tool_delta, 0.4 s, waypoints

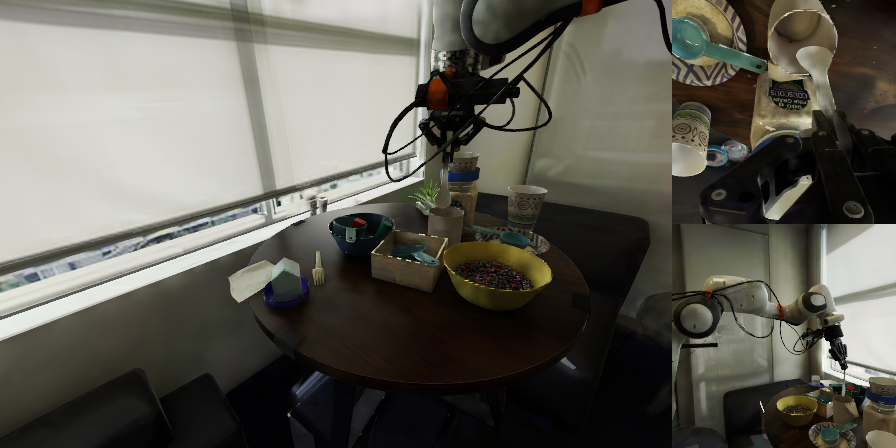R 245 116 634, 11 95 29, -92 -2 40, 11. Camera 350, -3 38 92, 100 8 0

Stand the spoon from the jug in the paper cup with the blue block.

R493493488504494503489
